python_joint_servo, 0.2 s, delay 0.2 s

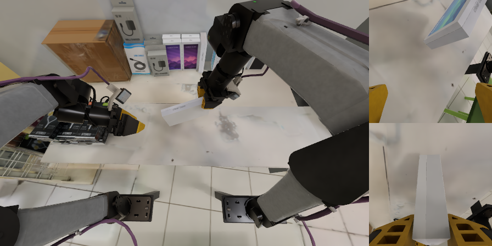R joints 19 111 106 -83 -19 94, 335 -55 175, -6 33 -94, -97 -26 -3, 27. L joints 16 89 63 -71 51 50, 269 175 149, 14 -76 -63, -56 -59 58, 92. Camera 84 3 525, 43 2 -90, 1 -100 -2
right.servo_j([0.336, 1.937, 1.856, -1.441, -0.337, 1.647])
right.gripper.move(0.027)
left.servo_j([0.278, 1.559, 1.108, -1.231, 0.883, 0.870])
left.gripper.move(0.092)

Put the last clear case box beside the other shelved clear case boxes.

right.servo_j([0.397, 2.017, 2.127, -1.521, -0.088, 1.456])
right.gripper.move(0.000)
left.gripper.move(0.093)
